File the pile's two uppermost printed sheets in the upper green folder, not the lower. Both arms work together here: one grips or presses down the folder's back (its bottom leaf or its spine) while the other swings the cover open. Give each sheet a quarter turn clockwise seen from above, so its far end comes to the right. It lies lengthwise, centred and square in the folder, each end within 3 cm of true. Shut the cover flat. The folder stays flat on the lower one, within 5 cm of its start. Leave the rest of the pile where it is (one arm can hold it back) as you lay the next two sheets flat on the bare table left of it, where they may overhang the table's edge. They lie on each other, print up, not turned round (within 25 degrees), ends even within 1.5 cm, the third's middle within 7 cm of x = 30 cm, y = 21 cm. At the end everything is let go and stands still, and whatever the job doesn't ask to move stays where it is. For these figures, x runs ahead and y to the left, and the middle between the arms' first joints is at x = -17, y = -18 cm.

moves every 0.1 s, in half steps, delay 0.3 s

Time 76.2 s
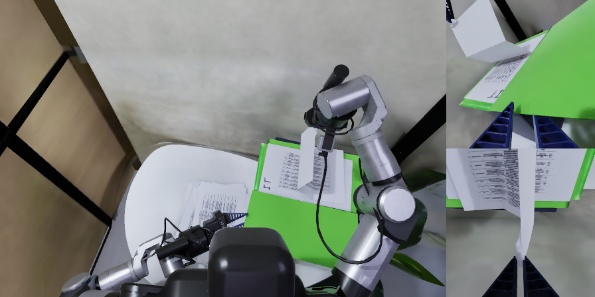C559 R574708393505597524402500519009e590665315 L522747330591508541531552420024e401738267

R454548517497504505492
R455548519499504506492
R457550518499502506492
R456552516501502506492
R460554516501502506492
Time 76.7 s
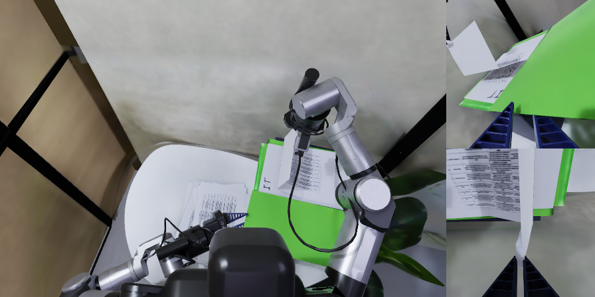C559 R559720398501598522403496523009e581669320 L522747330591508541531552420024e401738267

R458554516501500506492
R462556515
R468560514501502504492
R478546504
R489560494494502499491
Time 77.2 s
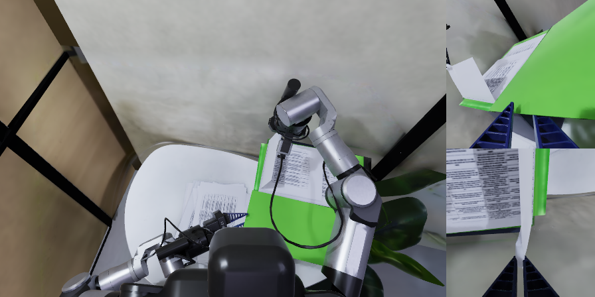C559 R550730402497597524403492524009e578675323 L522747330591508541531552420024e401738267

R491556498
R491542504
R496524503
R498520500500500498492
R498522500
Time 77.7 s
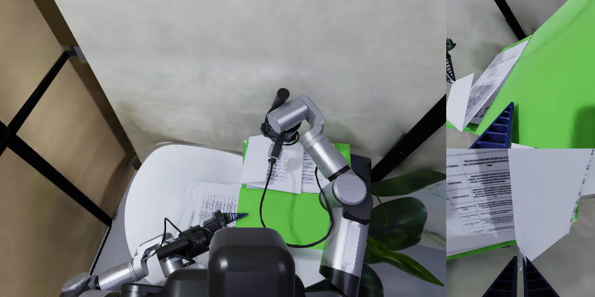C559 R545743403497597522404491525009e575680324 L522747330591508541531552420024e401738267

R498524500
R498518500
R498516500500500498492
R500516500
R500516500
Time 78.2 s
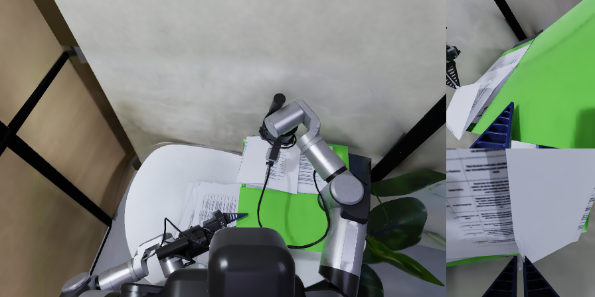C559 R545747403497597523404491525009e575683324 L522747330591508541531552420024e401738267

R500514500
R500514500
R500512500
R502508500
R502504500
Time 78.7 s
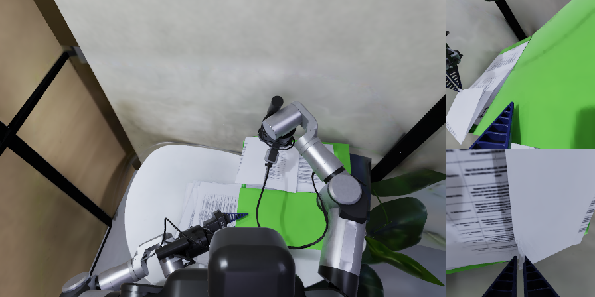C559 R544750404498597523403492525009e575684325 L522747330591508541531552420024e401738267

hold
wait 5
R502490500506502497491
R504480499511502496491
R506474499513498495491
R506474499513498495491
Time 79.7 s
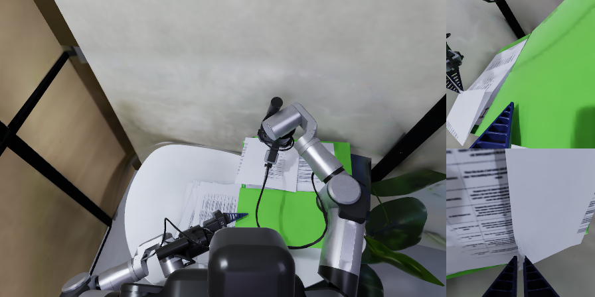C559 R544750403499597524404493526009e576684324 L522747330591508541531552420024e401738267

R502486500508498499491
R496492501
R498496500
R498496500
R498496500
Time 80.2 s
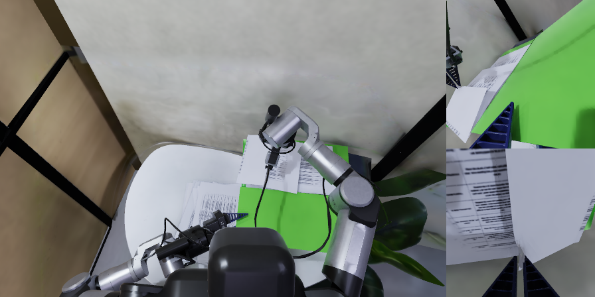C559 R546746403501595531403493525009e581682323 L522747330591508541531552420024e401738267

R498494500
R498496502
R498496502
hold
hold
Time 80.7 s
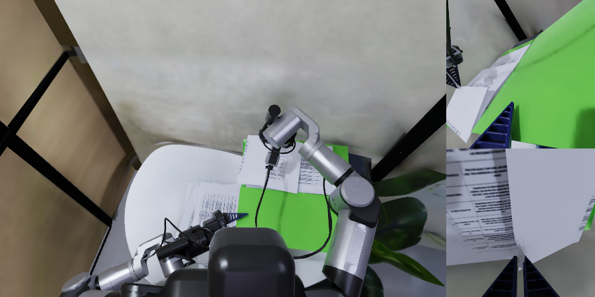C559 R546746403501595531403493525009e582682322 L522747330591508541531552420024e401738267

hold
R514498499498496500491
R530500496498492500491
R544502498498494500491
R542506494496492501492
R542504494496494501492
R544504496
R542504494498498500492
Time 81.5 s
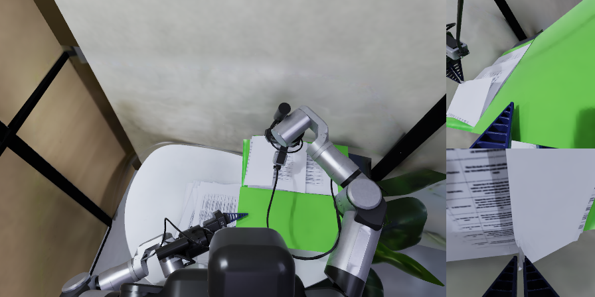C559 R552745403498595530402493518009e587682321 L522747330591508541531552420024e401738267

R542504494
R542504494
R541504492
R541504492e524512489
R541504492498498498492e522514490
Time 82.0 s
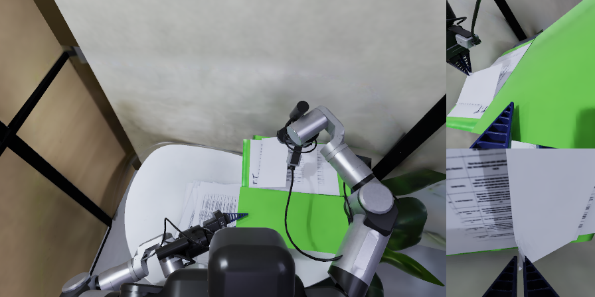C559 R563746402497596529402493516009e593682318 L522747330591508541531552420024e401738267

R537506491
R533504494
R529504494
R516504497
R514504497
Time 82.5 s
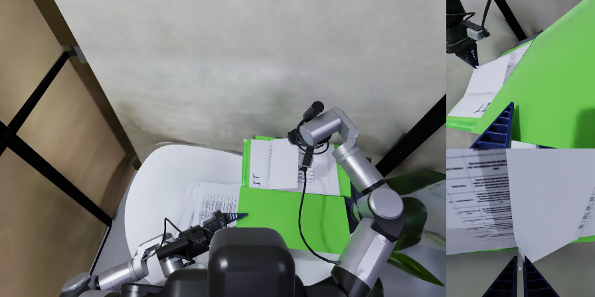C559 R572746400498596528401493515009e597683316 L522747330591508541531552420024e401738267

R516504497
R518504497
R514504497
R514504497
R515504495
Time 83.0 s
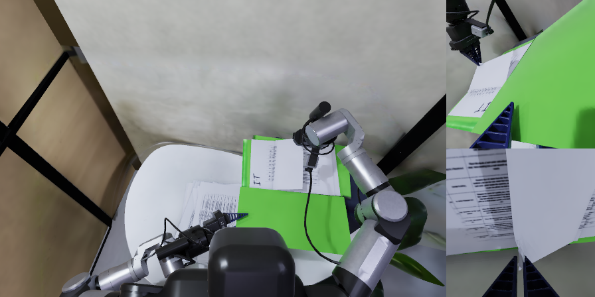C559 R575746400498596528401493515009e600683314 L522747330591508541531552420024e401738267

R513504495
R507504497
R504504499
R504502499
R504502497
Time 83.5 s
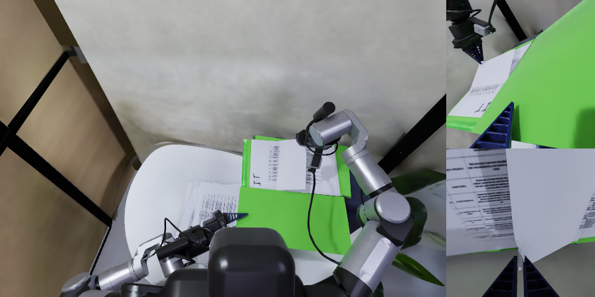C559 R577746399498596528401493515009e601683314 L522747330591508541531552420024e401738267

hold
hold
hold
hold
hold
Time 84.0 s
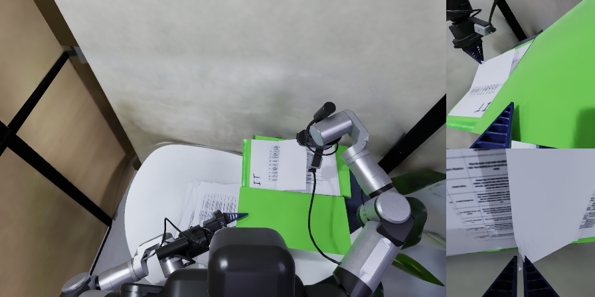C559 R578746399498596528401493515009e600683314 L522747330591508541531552420024e401738267

R488480500500500502492
R474456503
R461444507503498504492
R455446509
R451454507501500504492
R445456508
R441466509
R437474510502500502492
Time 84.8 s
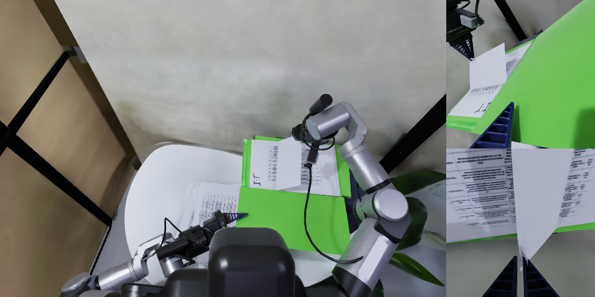C559 R569735400495596528402491515009e596679316 L522747330591508541531552420024e401738267

R434484508
R434492506500500502492
R430502507
R432510509501500504492
R434524506e462522515
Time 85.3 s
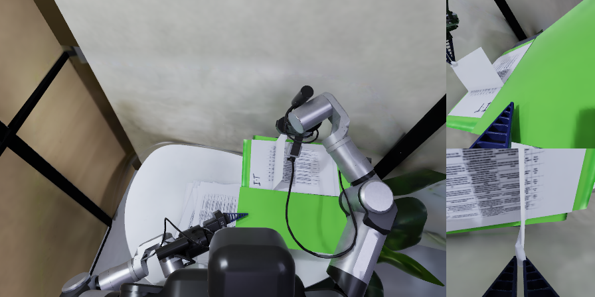C559 R553730402493595529402489515009e586677320 L522747330591508541531552420024e401738267

R438534504498498502490e462528515
R445546502496500503489
R457556500496502503488
R469562500
R481564497
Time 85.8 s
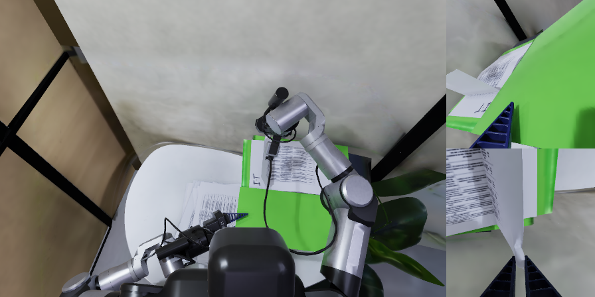C559 R535733405490595531402485514013e577680324 L522747330591508541531552420024e401738267

R486536501
R488526502500500502490
R491526504
R488530500
R490520500
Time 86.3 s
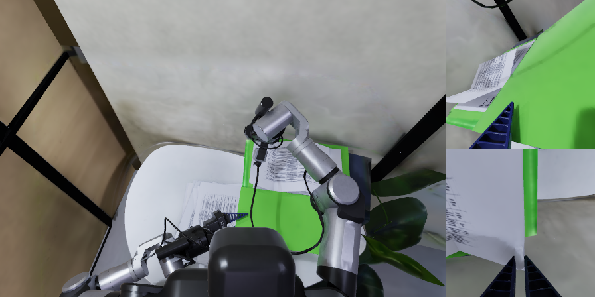C559 R530744405489595530403484516011e572686325 L522747330591508541531552420024e401738267

R494518499e500522500
R496516501e502522500
R494514499500500502490
R494510501
R496510501
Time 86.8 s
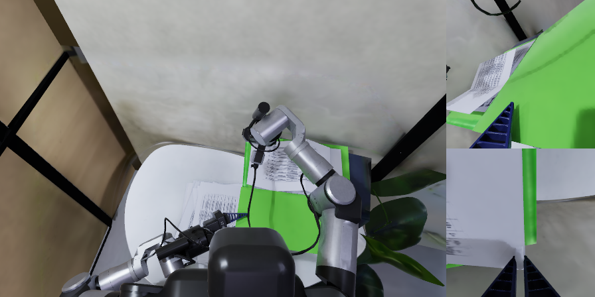C559 R528750405489595530403484516010e572689325 L522747330591508541531552420024e401738267

R496510501500498502491
R496510501
R496506501
hold
hold
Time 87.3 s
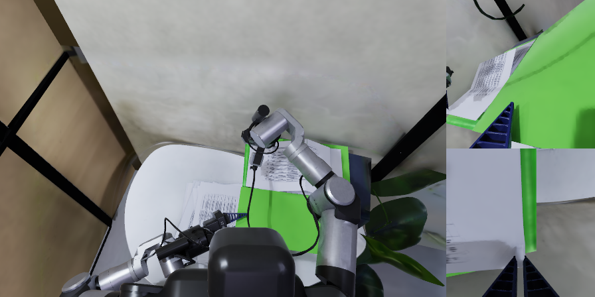C559 R527752405488595530403483515009e572691325 L522747330591508541531552420024e401738267

hold
hold
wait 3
R499500504
R499500506
R498498509
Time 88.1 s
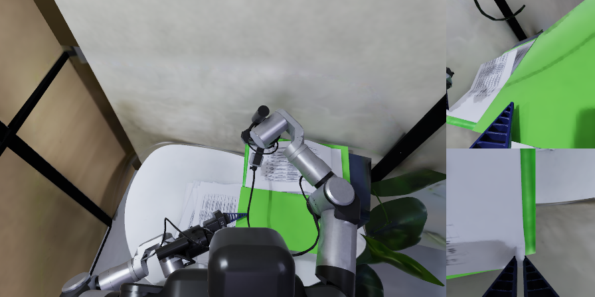C559 R527753405488595530403483515009e571692325 L522747330591508541531552420024e401738267

R496496511
R497496507
R498496502
hold
hold
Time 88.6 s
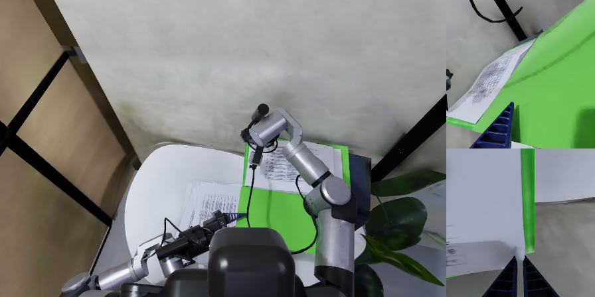C559 R527753407488595530403483515009e569691326 L522747330591508541531552420024e401738267

hold
R500498500500500500514
R500498500500500500507
hold
hold
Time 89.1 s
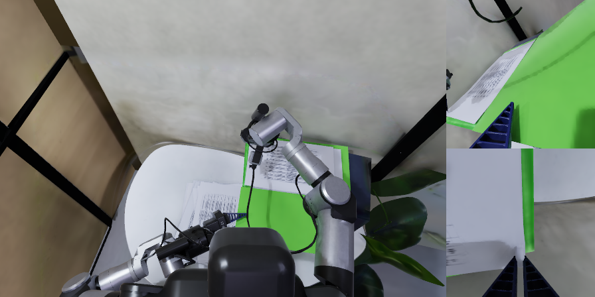C559 R527753407488595530403483515010e569691326 L522747330591508541531552420024e401738267

hold
hold
hold
R500472500
R500442500
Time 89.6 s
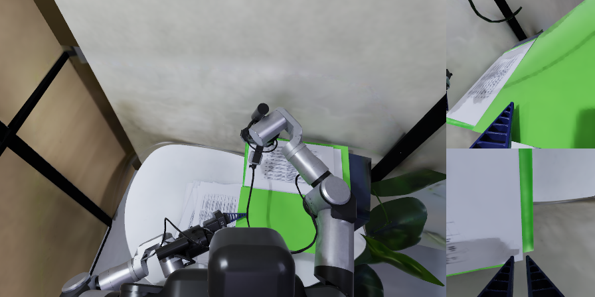C559 R526753407488595530403483515016e569690326 L522747330591508541531552420024e401738267

R508426500
R520432496
R533440490500500500509 L501476508489502496500
R536442487500500500509 L501452518477504494500
R542446486502500500513 L503440526472506493506
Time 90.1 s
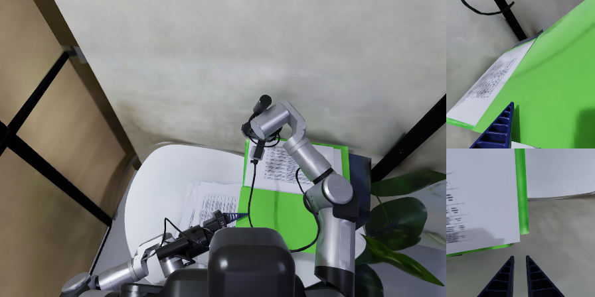C559 R529740406488595530403483515016e570685325 L522747330591508541531552420024e401736269

R542448484502500500509 L503444528468506494506
R546450483500500500512 L502450534466506494507
R544450486500498500509e531488490 L504454540469506496500
R546450485500500500512e528486489 L505460548469506496500
R544452484500500502508 L505464550467506496500
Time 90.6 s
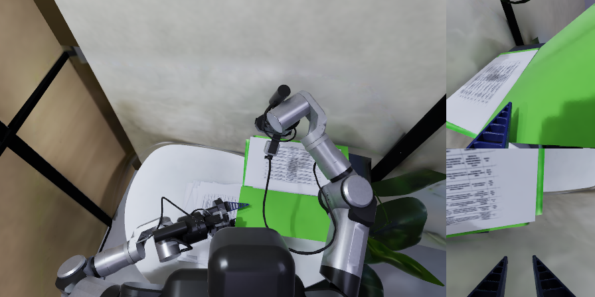C559 R540727402488595530403483516035e579679323 L523734335593513533529523407031e399727282

R546450485500500500512 L500470555467504498500
R546448483500500500509 L497474558467502498500
R546450485502500502513 L493482560467500498500
R548450485502500500508 L494480562466498494500
R544450484500500500512 L494486564470490490500
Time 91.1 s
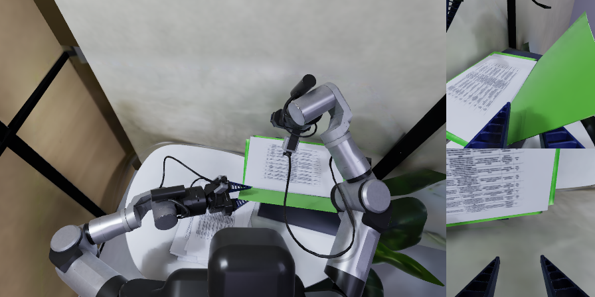C559 R552714398488595529403483515053e585674320 L524726347596519523525491403032e400712298

R544448486500500500508 L494490566473484485500
R529470492500500500505e511470484 L494496564472482481495
R508490499e508480488 L494500564474482481495
R506502501 L494510562474482481494
L494512562474482479500
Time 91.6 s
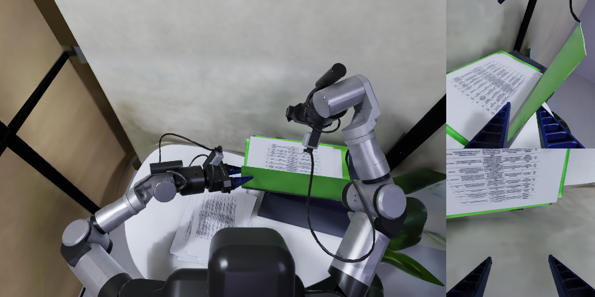C559 R562702395487595529403482514068e589668317 L523722362596514526529462412031e406716302

L497518560473484477500
L501522557473484477500
L501528551473486477500
Re505486493 L503528546473488477500
Re504484491 L502532542471488477500
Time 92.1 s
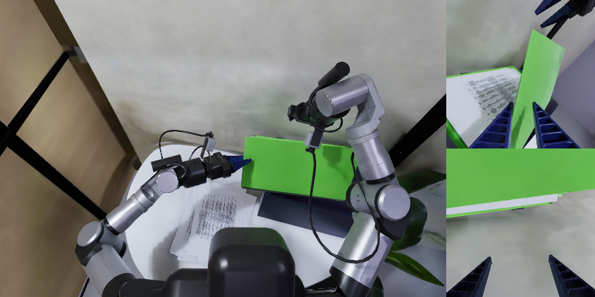C559 R562702395488595530403483515069e590666315 L523725377593503538531437429026e413726303

R504498501 L501534538471490477500
L498538535472490479495
L496542531470492479495
L495542525470494479494
L492546522470494479500
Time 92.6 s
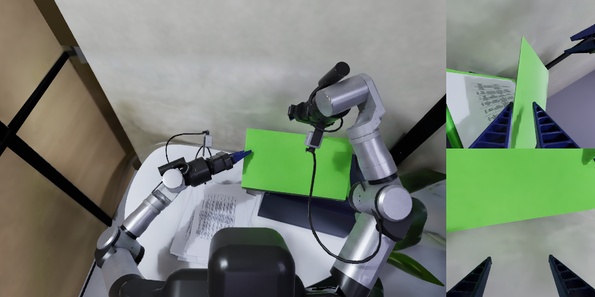C559 R562702395488595530403483515069e590664315 L524733387588494547521416450024e424736301

L491546516470494479500
L492542512470494481500
Re505488493 L495526507481496487500
Re504486491 L497522505484498489500
R506498501 L497522505481500487500
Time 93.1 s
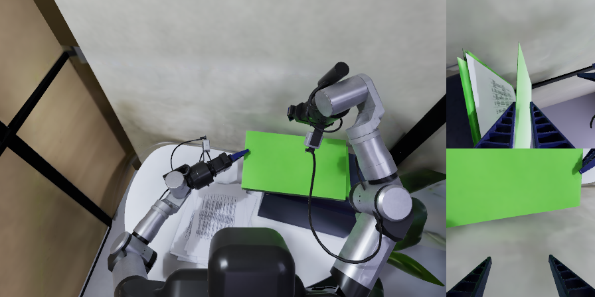C559 R562702395488595529403483515069e590664314 L523743392584492553505403476019e431742299

L496524503481500487500
L496514503488500492500
L498512500491500494500
L498510502489502494500
L498512500488502492500
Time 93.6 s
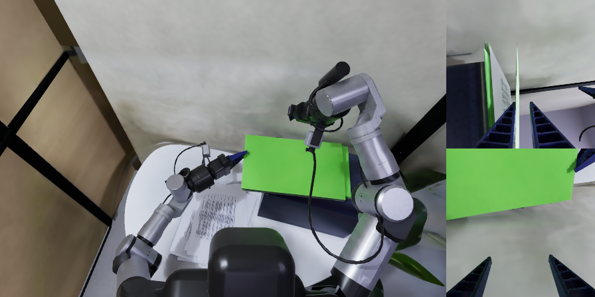C559 R563702395488595530403483515069e590663314 L523748393583491555496401490019e434744298

L498512502491502494500e512504498
L500514502488502492500
L498510502491500494500
L498506500
hold
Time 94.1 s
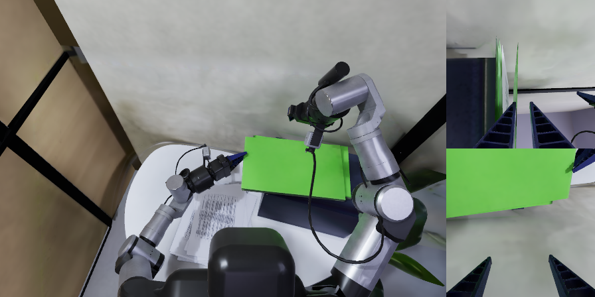C559 R563702395488595529403483515069e590662314 L523751393583491555490401500019e436745298

hold
hold
L477500488
L454498474
L459516477500494510521
L477530486502488520521
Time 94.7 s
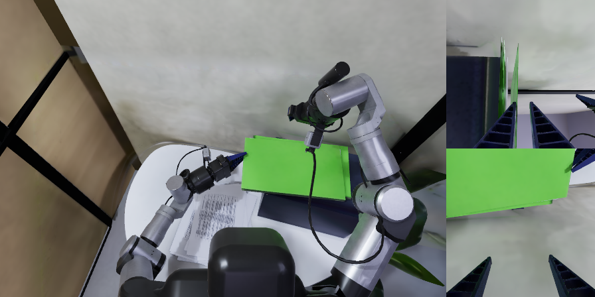C559 R563702395488595530403483515069e590662313 L521751392583491555488401502019e435745297

L510528500503492518520
L532518516502496510509
L544506528
L543502533
L541500533
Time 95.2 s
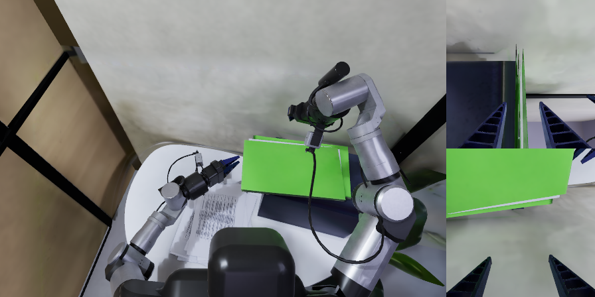C559 R563702395488595530403483515069e590662313 L518757392580499560499400500045e430745294

L536502528
L527500523
L512500512
L510500510
L514500512
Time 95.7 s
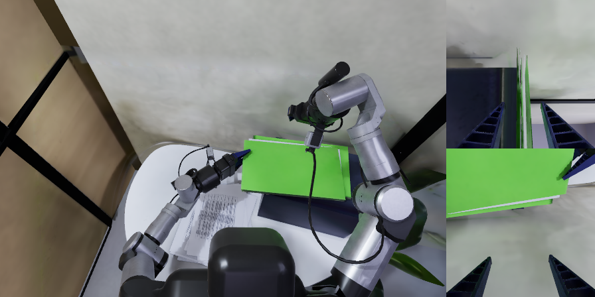C559 R563702395488595530403483515069e590662313 L528757399580500561500400501046e440744300

L516498511
L510498510
L508500509
L509498506
L509498506
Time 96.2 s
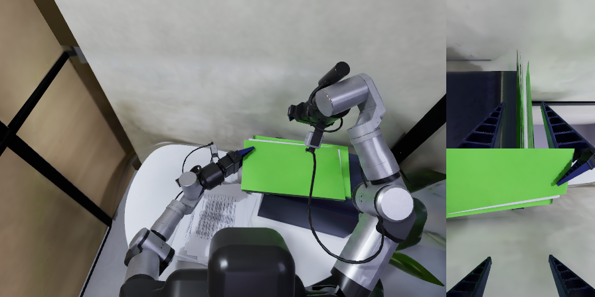C559 R563702395488595530403483515069e590662313 L531757401579500561500400501046e444742303

L510498508
L507498505
L502498502500500500460
L500500500500500500460
L500500500502500500468
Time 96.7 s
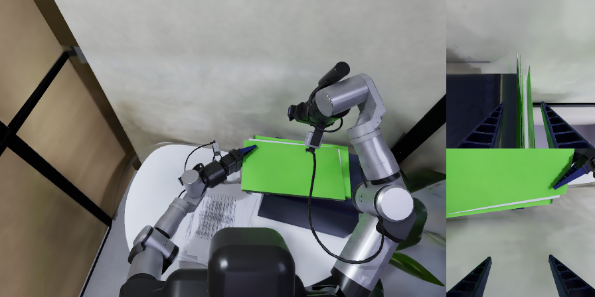C559 R563702395488595530403483515069e590662313 L533757403579500561500400500046e447741304

L500498500502500500485
L500500500500500500485
L500500500500500500485
hold
hold
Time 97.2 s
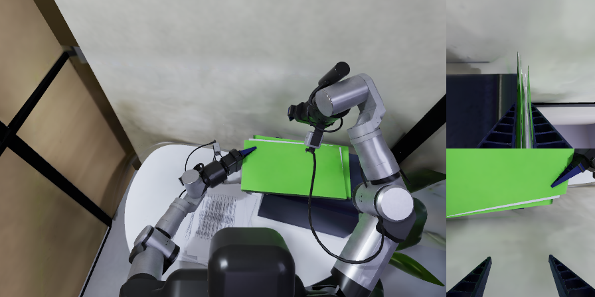C559 R563702395488595530403483515069e590662313 L533757403579500561500400500015e448741304

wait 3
L510500498
L522500496500504500490
L529500492500506500490
L527500493500506500490
L527502493498506500490
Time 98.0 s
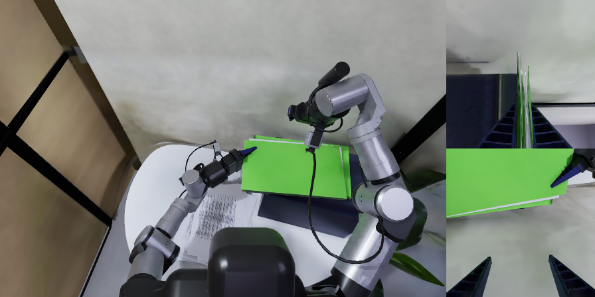C559 R563702395488595530403483515069e590662313 L534757403580500560500400500015e449741305

L527502491498506500490
L527500491
L525500491500504500490
L519500494
L511500496500504500490
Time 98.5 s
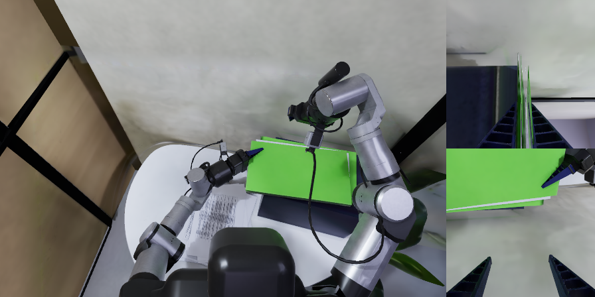C559 R563702395488595530403483515069e590662313 L541757401582500557500400500015e452739306

L510500498e500488510
L512500498
L513502495500502502490
L513502495
L511502496500504500490
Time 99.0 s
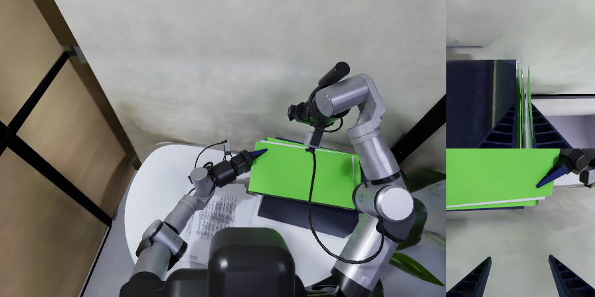C559 R563702395488595530403483515069e590662313 L544757400584500555500400500015e454738308

L507502497
hold
hold
hold
L502500500500500500527
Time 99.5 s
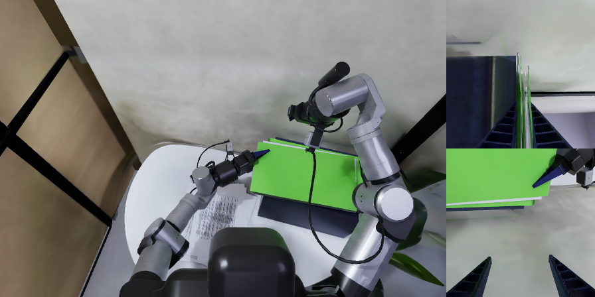C559 R563702395488595530403483515069e590662313 L546757400585500553500400500015e456737309

L500500500500500500527
L500500500500500500521
L500500500500500500505
hold
hold
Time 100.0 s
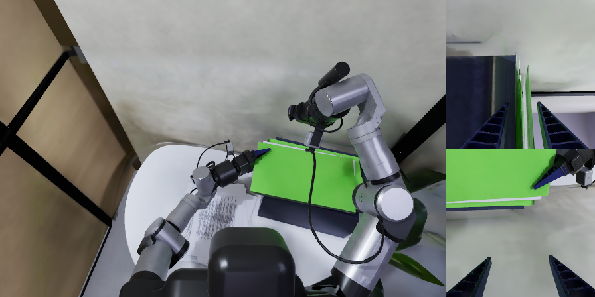C559 R563702395488595530403483515069e590662313 L546757399585500553500400500040e456737309

hold
L475500484
L449500469
L444504464
L461498465
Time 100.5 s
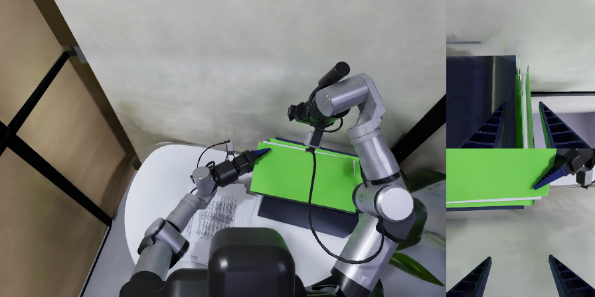C559 R563702395488595530403483515069e590662313 L544756399585499553499400500041e453738307

L468498471
L481500483
L485500487
L483500487
L481502487
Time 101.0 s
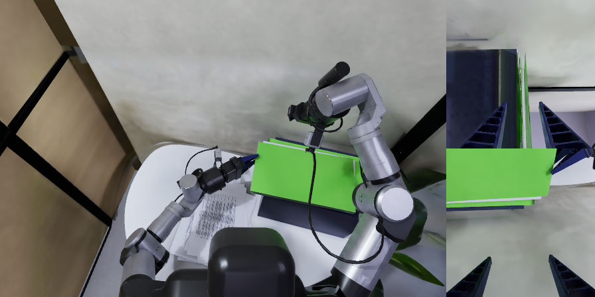C559 R563702395488595530403483515069e590662313 L533757392585500553500400500041e439742301

L486502488
L490500490
L490500492
L491500494
L491502494
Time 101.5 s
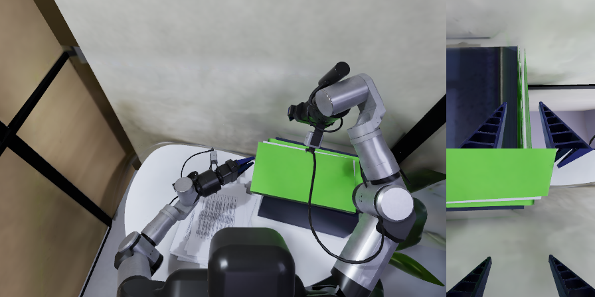C559 R563702395488595530403483515069e590662313 L529757389585500553500400500041e435743299

L490500492
L493500495
hold
hold
hold
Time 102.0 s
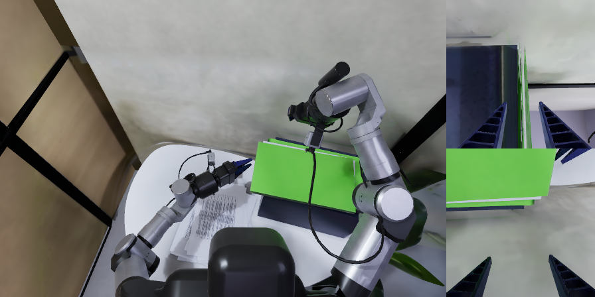C559 R563702395488595530403483515069e591662313 L527757388585500553500400499041e432744298

hold
R525508493500502502460 L500500500498500500460
R552516486502502502460 L500498500500500500460
R566524481500502502460 L502498500500500500472
R559524481500500502463 L502498500500500500492
R562522482500500502476
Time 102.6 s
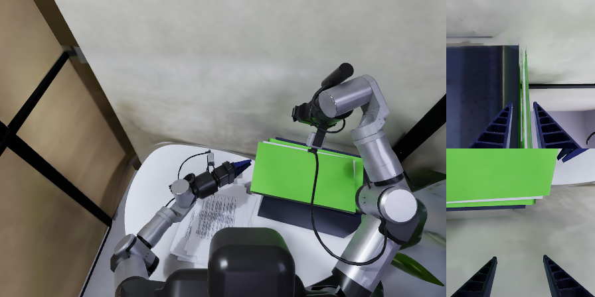C559 R568703394488594531403482516036e595663311 L527757388585500553500400500008e432744297

R564522482500500502493
R562522484
R562522484500502502500
R560522483
R564524482500502502500
